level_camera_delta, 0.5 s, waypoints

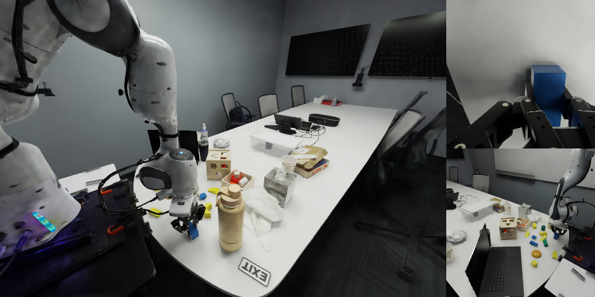R -134 563 416, -1 100 0, 75 1 66, 30. Camera 584, -1 44 90, 100 1 0

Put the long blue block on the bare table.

R501497499500500499524
